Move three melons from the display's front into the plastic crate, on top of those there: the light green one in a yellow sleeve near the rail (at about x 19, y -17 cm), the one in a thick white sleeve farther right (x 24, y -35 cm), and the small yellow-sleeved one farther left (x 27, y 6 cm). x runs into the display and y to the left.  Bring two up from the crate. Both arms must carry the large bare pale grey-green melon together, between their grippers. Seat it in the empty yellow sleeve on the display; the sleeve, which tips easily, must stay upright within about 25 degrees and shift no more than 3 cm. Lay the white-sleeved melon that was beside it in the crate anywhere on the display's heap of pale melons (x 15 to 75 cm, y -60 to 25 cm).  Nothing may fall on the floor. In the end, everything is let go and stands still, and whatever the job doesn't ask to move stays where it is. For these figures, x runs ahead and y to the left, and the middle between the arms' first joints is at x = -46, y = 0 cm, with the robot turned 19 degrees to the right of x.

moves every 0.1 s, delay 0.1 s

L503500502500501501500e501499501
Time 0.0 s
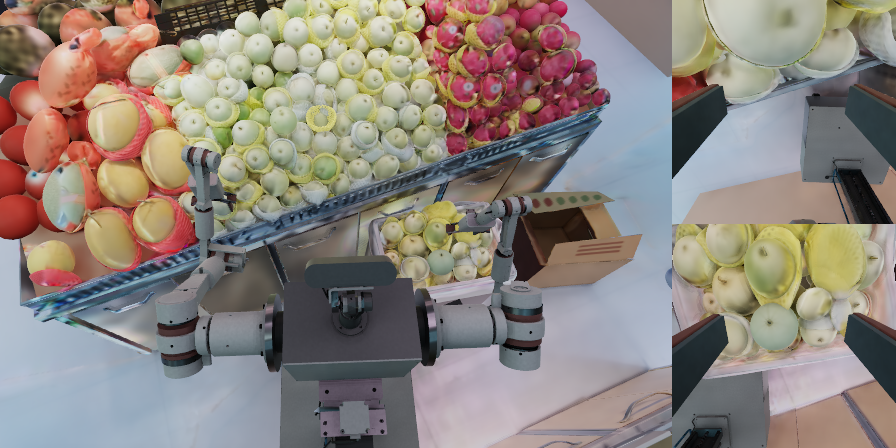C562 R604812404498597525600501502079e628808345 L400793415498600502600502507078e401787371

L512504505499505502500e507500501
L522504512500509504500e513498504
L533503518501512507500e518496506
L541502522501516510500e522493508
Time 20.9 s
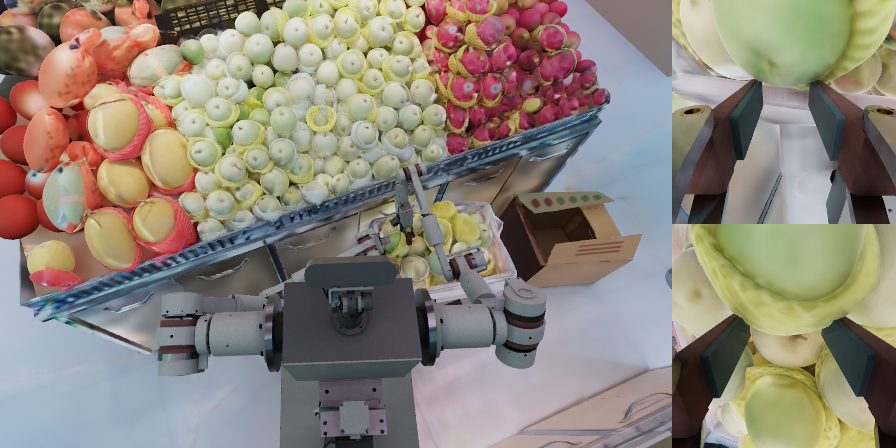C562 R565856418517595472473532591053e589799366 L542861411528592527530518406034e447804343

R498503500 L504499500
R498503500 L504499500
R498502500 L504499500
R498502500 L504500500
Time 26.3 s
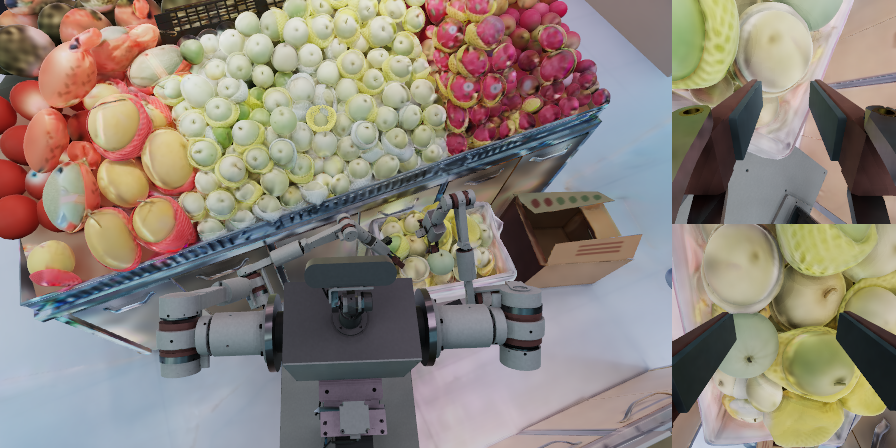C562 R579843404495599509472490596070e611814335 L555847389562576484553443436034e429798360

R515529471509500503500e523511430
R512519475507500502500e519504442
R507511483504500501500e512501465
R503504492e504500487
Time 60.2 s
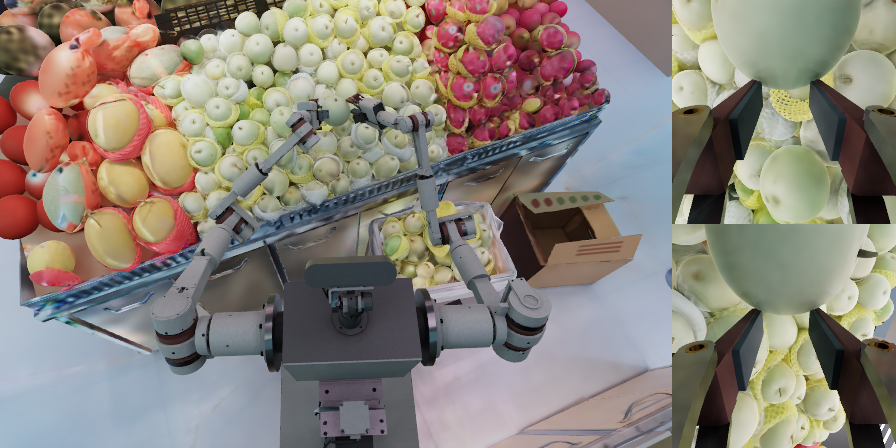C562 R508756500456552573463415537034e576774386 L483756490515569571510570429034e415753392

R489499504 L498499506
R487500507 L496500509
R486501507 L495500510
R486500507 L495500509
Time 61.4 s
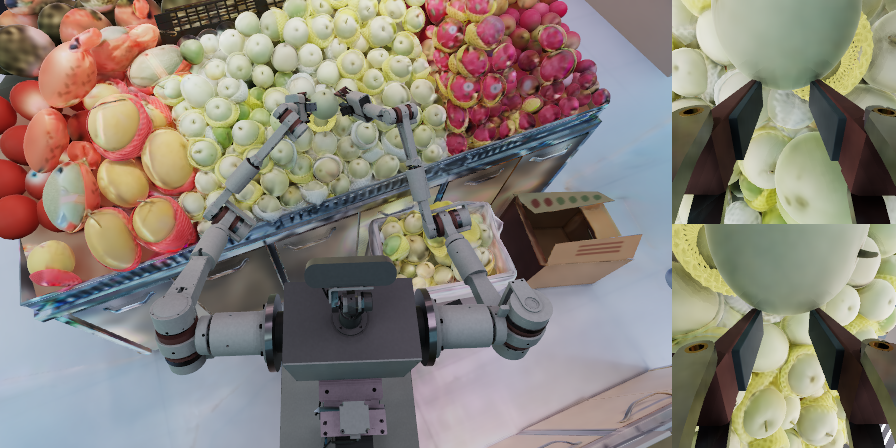C562 R499760510455552573463415537034e571767388 L473761500515569571510570429034e411754392

R489509504 L499508505
R490508503 L500508505
R491506501 L501506504
R493506499 L502505501
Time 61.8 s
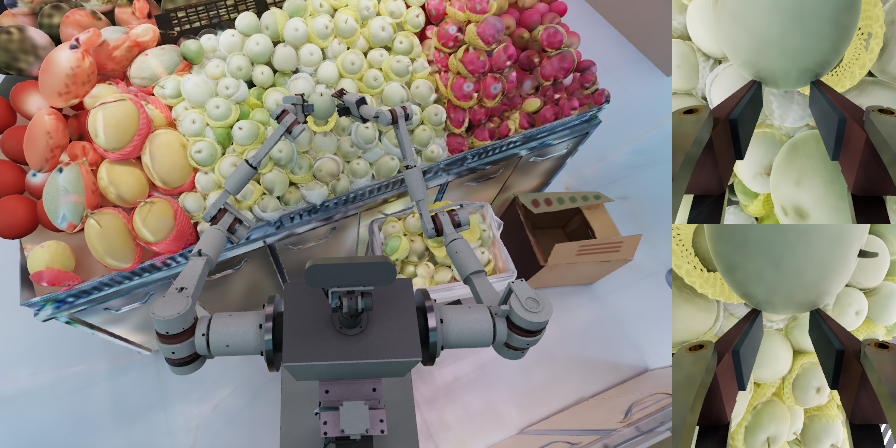C562 R497764513456551573463415537034e570767388 L471764503515569570510570429034e410756391

R494507498 L504507500
R495507498 L505507500e504509497
R495506498 L504506499e504508497
R495505498 L505506498
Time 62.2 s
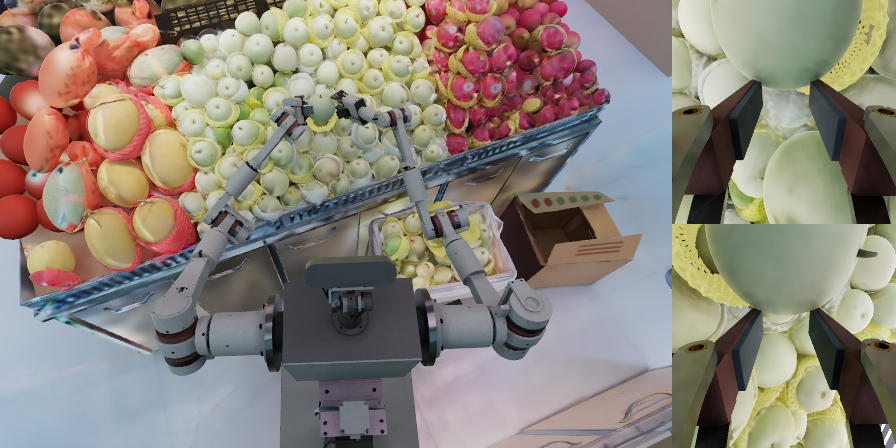C562 R496766513456552573462415537034e570768387 L470768503515569571510570429034e410758390

R495505498 L505505499
R495505498 L505504500
R495504498 L505504499
R495503498 L504503499
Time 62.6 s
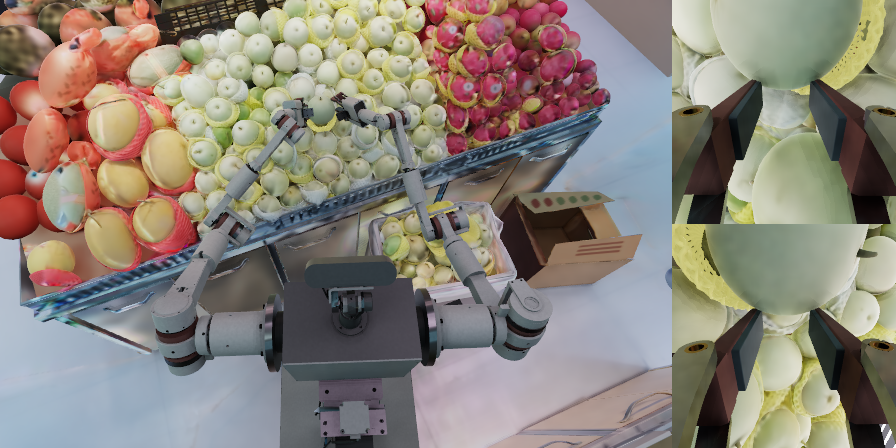C562 R496769513456552573462415537034e570769387 L470770503515569571510570429034e410760389

R495502498 L504502499
R496501498 L505500499
R495501497 L505501499
R495501498 L505502499
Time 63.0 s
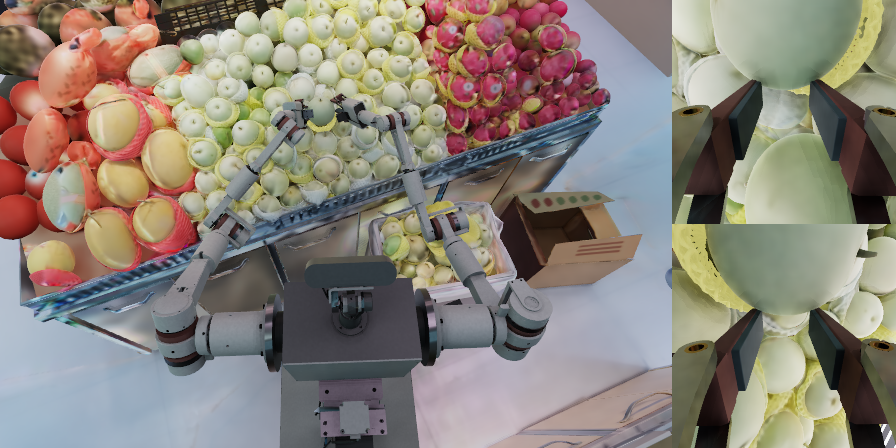C562 R496770513455552573462415537034e570769386 L470771503515569571510570429034e410760389

R496501498 L505502499
R496501498 L505501499
R495502498 L505501499
R495501498 L505501499
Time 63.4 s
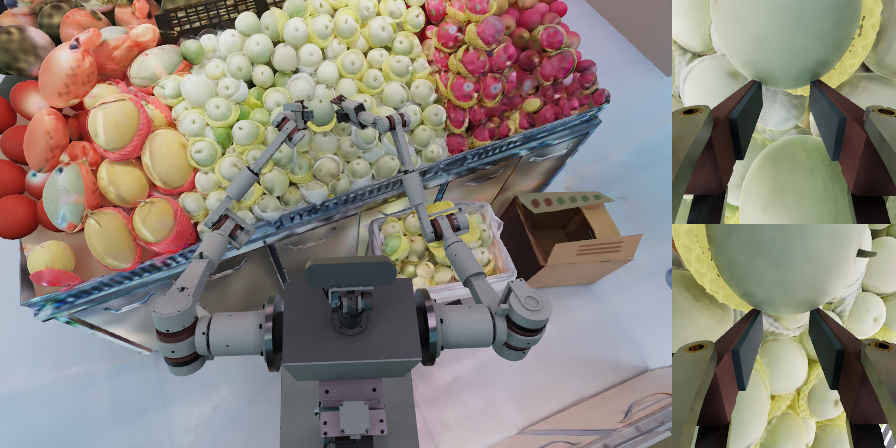C562 R496771513455552573462415536034e570770386 L470772503515569571510570429034e410761389

R495501497 L505501499
R495501497 L505501499
R496501498 L505501499
R496500498 L505501499
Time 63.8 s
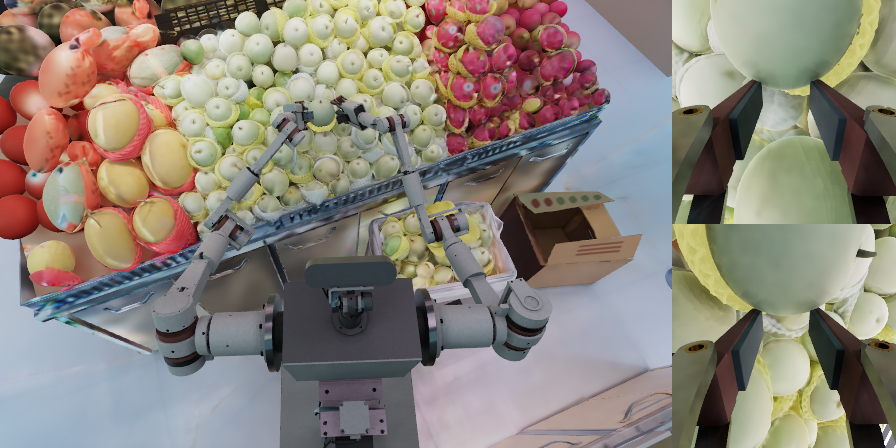C562 R496772513455552573462415537034e570771386 L470773503515569571510570429034e410762389

R495501498 L505501499
R495501498 L505501499
R496501498 L505501499
R496500498 L505500499
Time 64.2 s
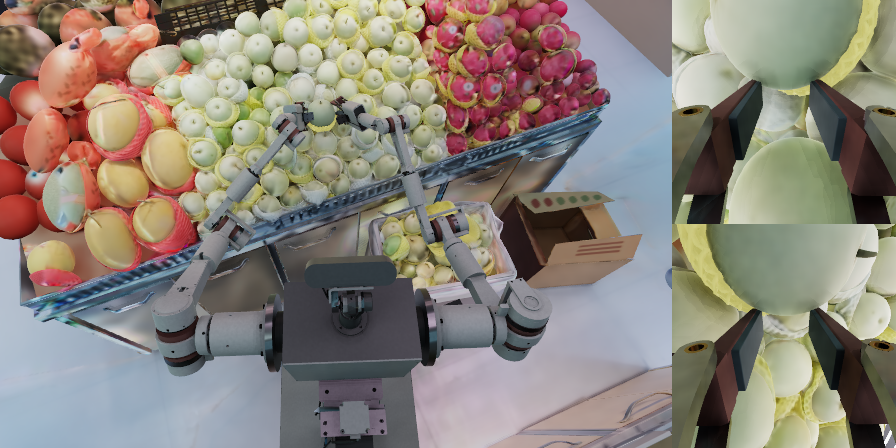C562 R496773513455552573462415536034e570771386 L470774503515569571510570429034e410762388

R495499498 L505499499
R495499498 L504499499
R495499498 L505499499
R496499498 L505498499
R496498498 L505498499
R495498498 L505499499
R495498498 L505499499
R496499498 L505498499
R501499500 L499500499
R506499503 L494502500
R507500504 L494502501
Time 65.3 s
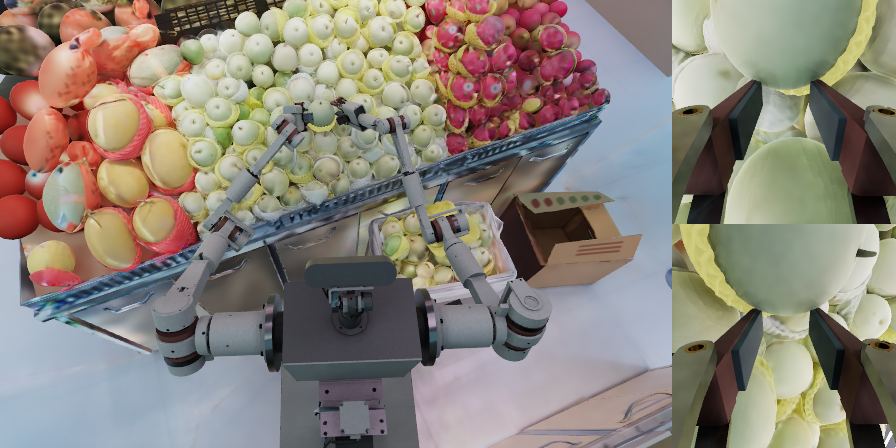C562 R496773513454551572462415536035e571771386 L470775503517569571510570429034e409763388

R508500504 L493503501
R509496503 L491498499
R511492502 L490494497
R509485498 L493487495
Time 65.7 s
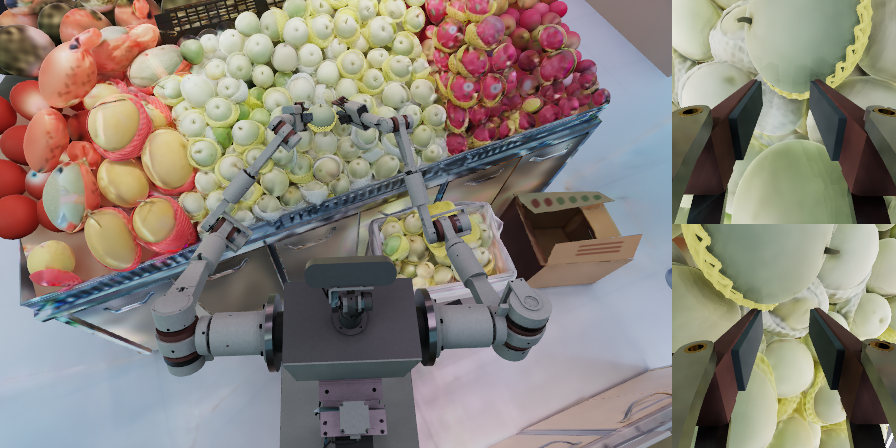C562 R498772513453551572462415536035e572771386 L470773502519568571509571430034e407763388

R507481495 L495481493
R507472491501500500540 L496471490501500500540
R509465488501500500540 L496464488501500500540
R514464485501499492531 L483463481495502506532
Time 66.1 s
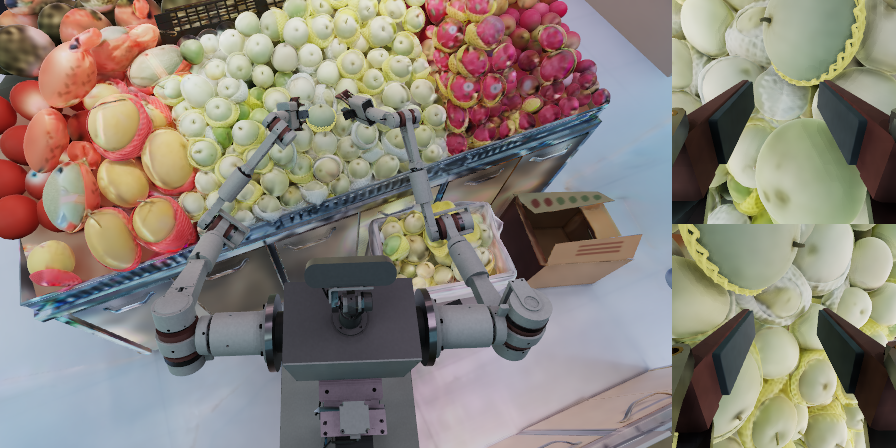C562 R501761509452551572462415535065e573768388 L468762497519568571508571430065e404758390

R519465481500498485512 L470464474491503511513
R520462481501497484500 L467460473491503512500
R520461481501497483500 L465462472490503513500e503460510
R505478487500499493500 L481476486495502507500e506480505
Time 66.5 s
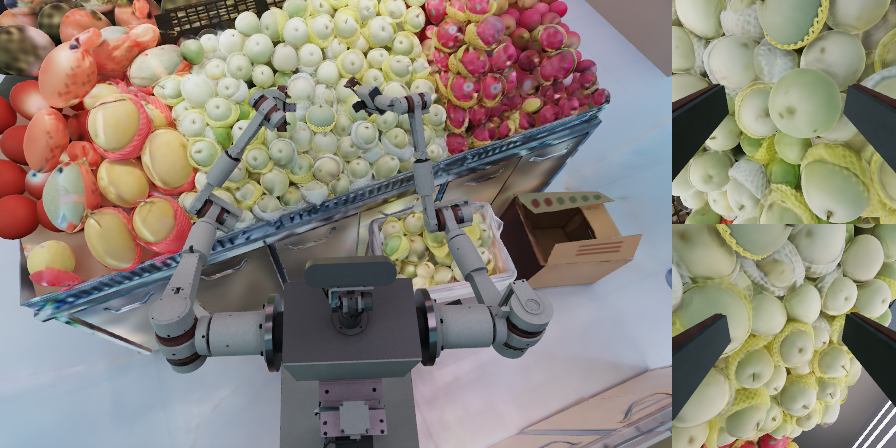C562 R513744503466559573439427531077e567761389 L452747485507581558493558419077e402745394

R491496491498498501500 L496492500
R497500498e503501501
Re507502503
hold
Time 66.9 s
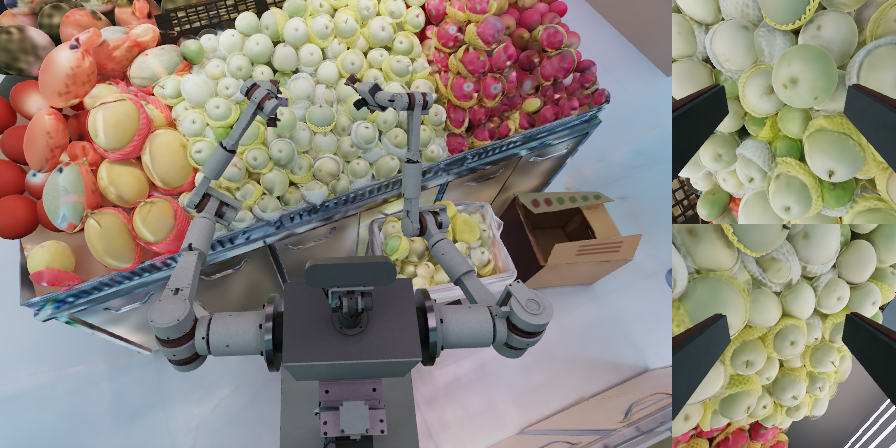C562 R511743501464560572439427531076e554758384 L451744484507581558492558419077e403740395

hold
L494512495497500505500e501502500
L477541484489503517500e504506499
L460565469480506528500e507510499
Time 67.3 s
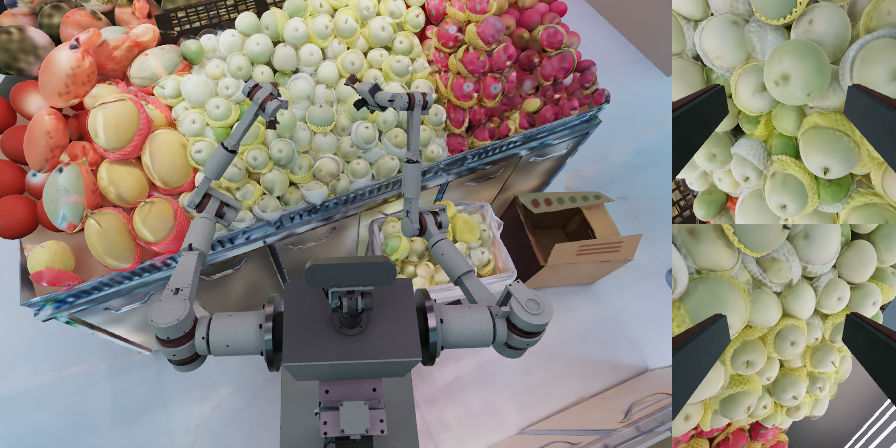C562 R511743501464560572439427531076e554758384 L447752481498586551484550415077e404741395

L452567458474507531500e508511498
L455552458475507527500e508510498
L471529472484504517500e505507499
L490510489494501507500e502502500
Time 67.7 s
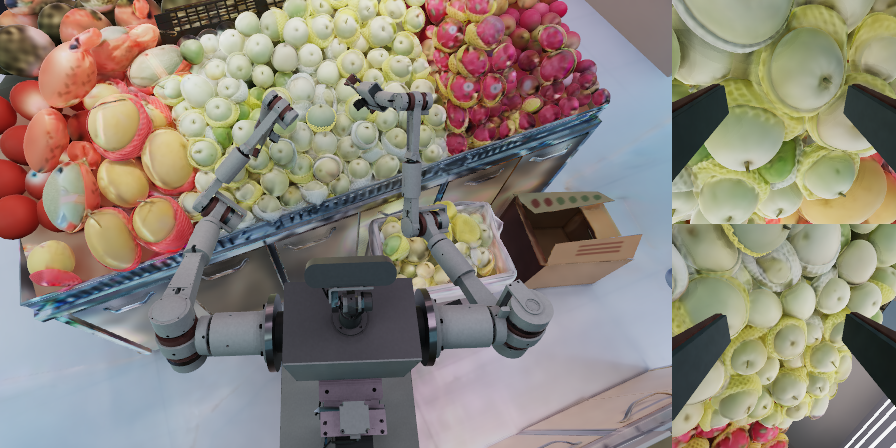C562 R511743501464560572439427531076e554758384 L430775464467592519465507407077e406745394

L499502498
hold
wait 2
R500502499500500498500e501501500
R501509497501499492500e504504500
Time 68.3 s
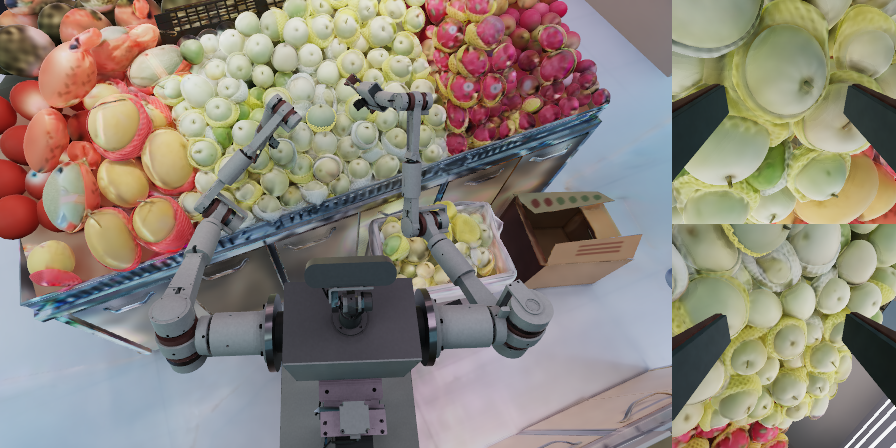C562 R511743501464560572439427531076e555759384 L430776463466592518464505407077e407746394

R502518495501498485500e508509501
R504528492501497479500e512512501
R507534490502496475500e514516500
R511541489501496472500e516517500
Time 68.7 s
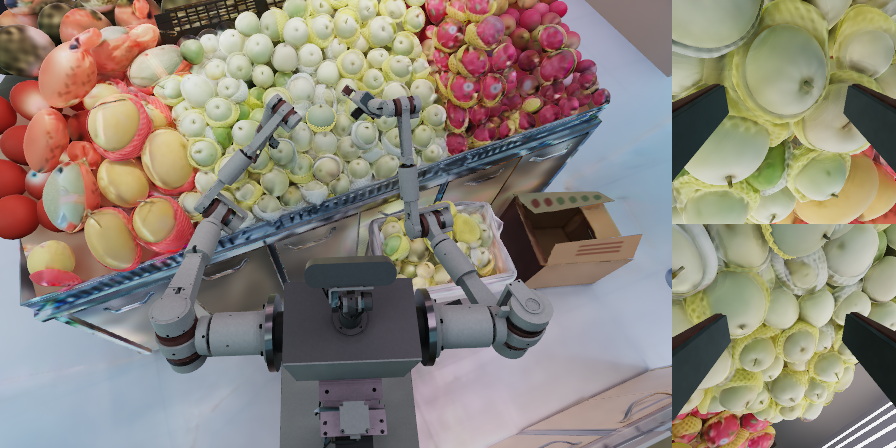C562 R513754497480566572419448525076e559763385 L430776463466592518464505407077e407746394

R513545488500496470500e518517500
R516545489500496471500e519517500
R518543489500497473500e518516499
R517538490499498477500e515513499
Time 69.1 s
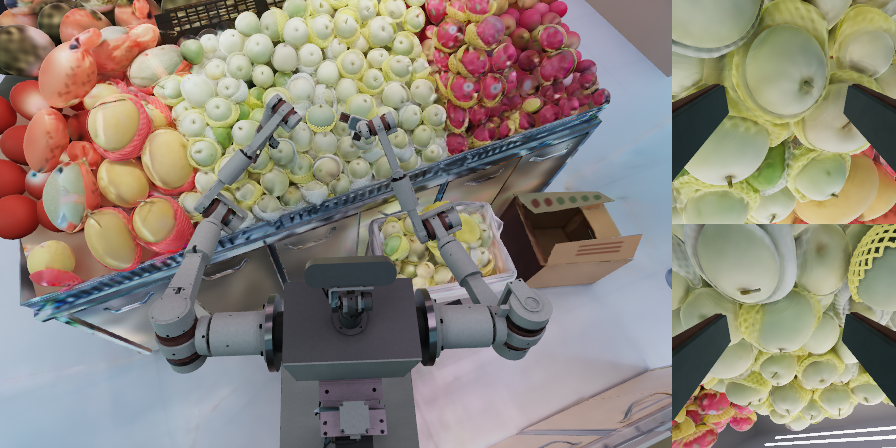C562 R519774492505568573403487519077e566769385 L430776463466592518464505407077e407746394

R514529492499498482500e512509499
R509516495499498490500e508506499
R503506498500499497500e503502500
hold
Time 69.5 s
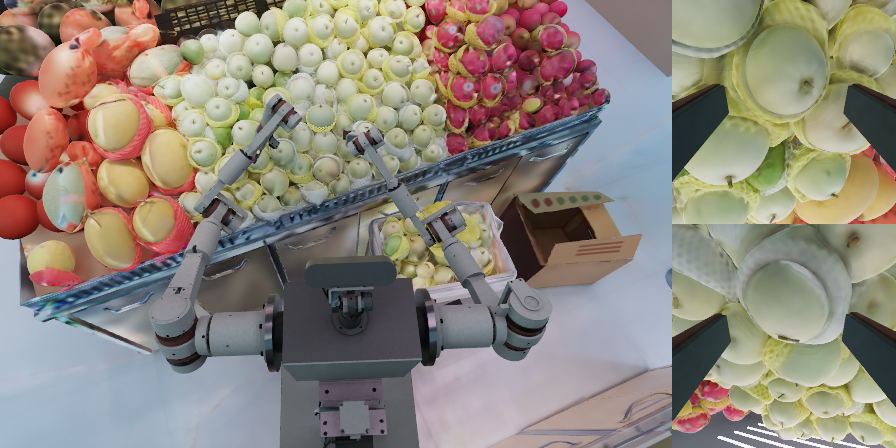C562 R524782490516567573402504517077e570773385 L430776463466592518464505407077e407746394

hold
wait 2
R501505503 L500505500
R501510505 L500510499501500499500
R501511504 L499512499
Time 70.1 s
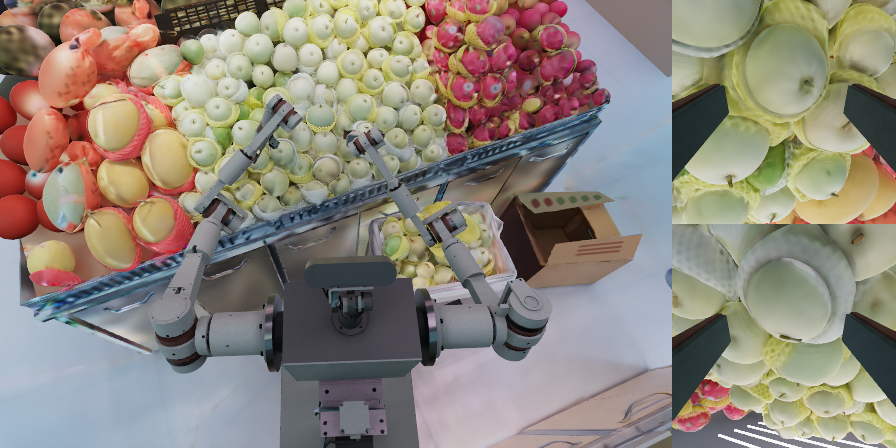C562 R524783491516567573402504517077e570773384 L430776463467592520464507407077e407747394

R501509504501500500500 L499511499
R501507505e496506494 L498509500e503511497
R501507504e494505495 L498508501e504511497
R500507503 L499508500
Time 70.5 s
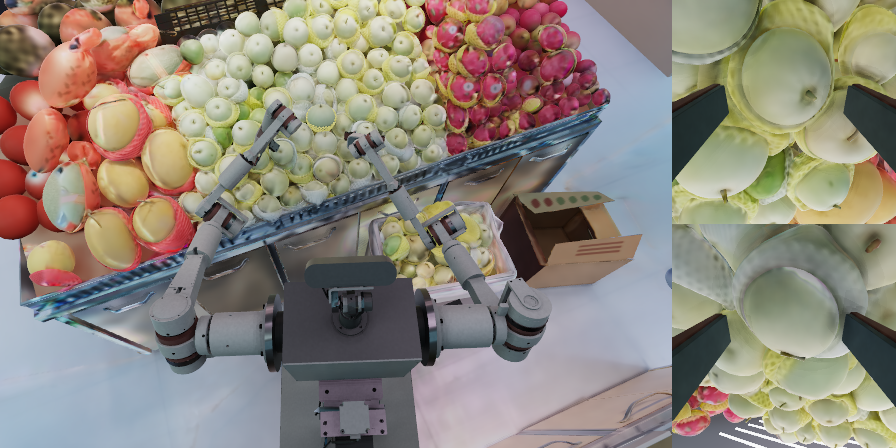C562 R524787493516566574402504517077e570775383 L429781464466592520465507407077e406751393

R501506504 L499507501
R501505503 L498506501
R500503502 L499504500
R500502502 L499504500
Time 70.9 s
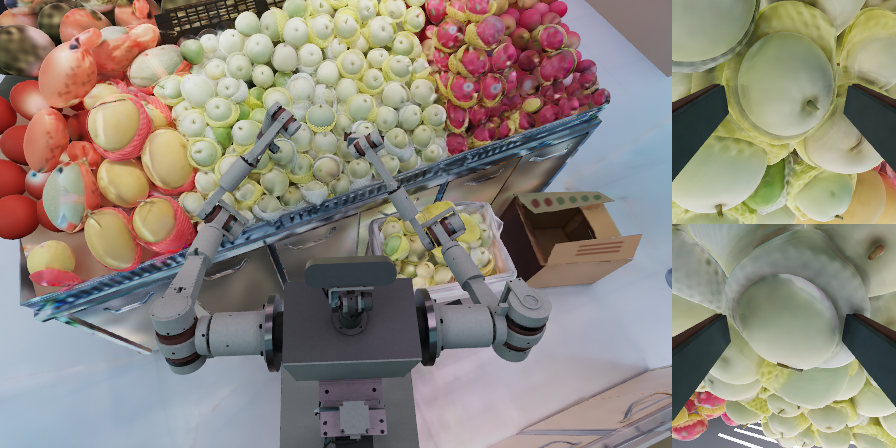C562 R524789494516566574402504517077e569776383 L429783464467592520464507407077e407753392

R501502503 L498504501
R501503503 L498504501e504507498
R501502503e495502497 L499504501e505507497
R501502503e494502497 L501504500
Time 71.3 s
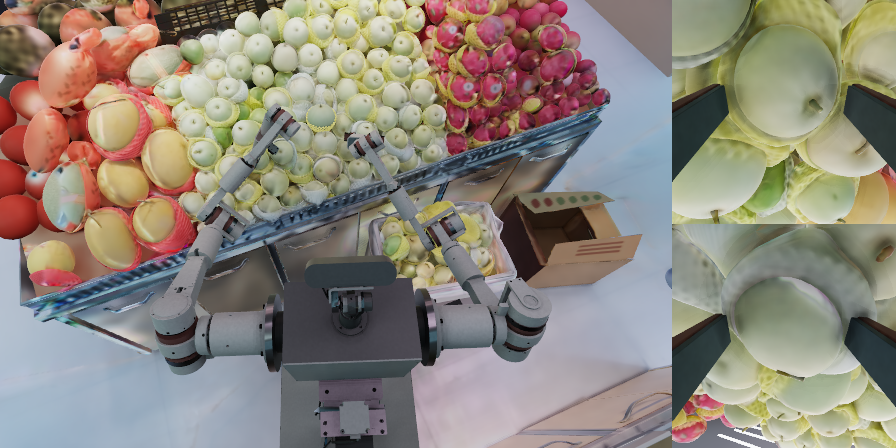C562 R525790496515565574402504517077e569776382 L427784464466592520465507407077e407754391

R499503501 L499503500
R500502501 L499503500
R501502502 L499503500
R501502502 L499502501
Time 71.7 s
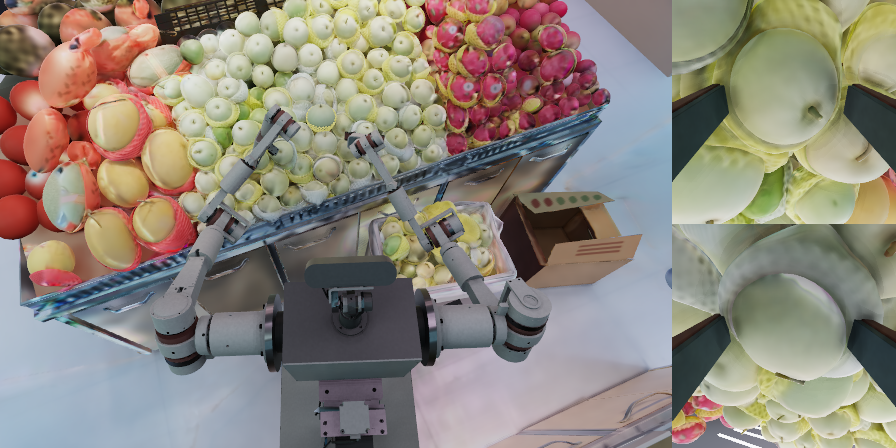C562 R525791496515566574402504517077e568776382 L428786464467592520465507407077e407755391

R500501502 L499502501
R500501502 L499502500
R500501501 L499503500
R500502501 L500502501e504505498
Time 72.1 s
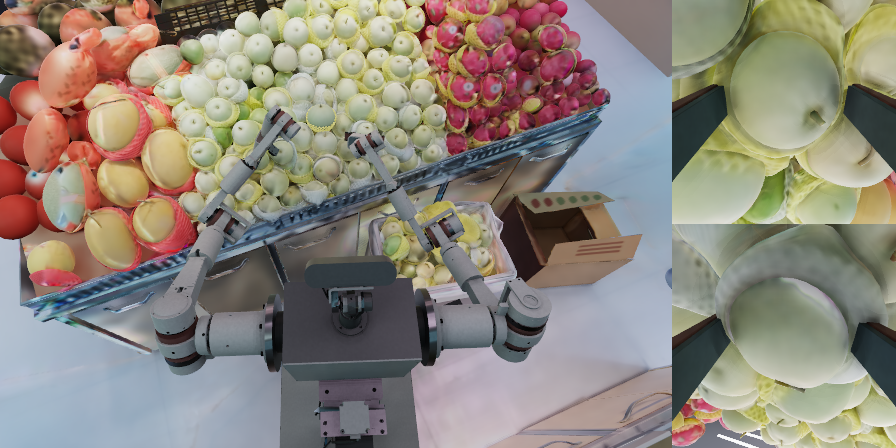C562 R525792497516566573402505517077e568776382 L428787464467592520464507407077e407756391

R501502502 L499502501e505505498
R501501502 L499503500
R500501501 L500502500
R500502502 L499502500
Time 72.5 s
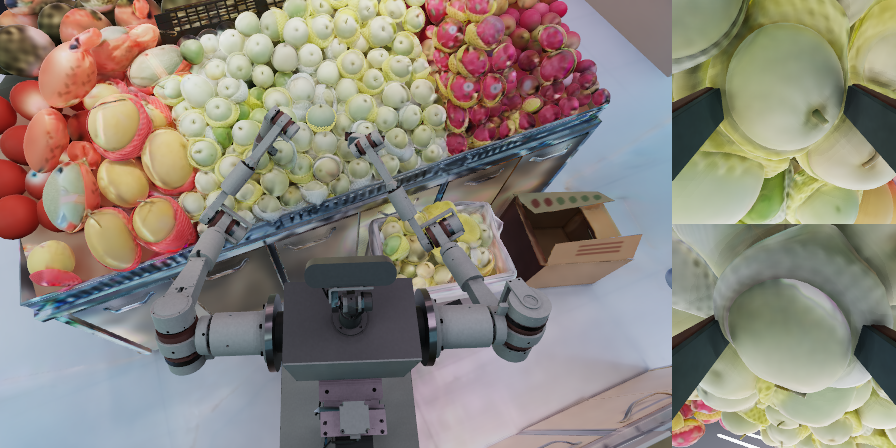C562 R525793498516566574402505517078e568776382 L427787465466592520465507407077e408757390

R501502502 L499503500
R500501501500500500472 L500502500500500500473
R500500500500500500472 L500500500500500500473
R500500500500500500475 L500500500500500500478
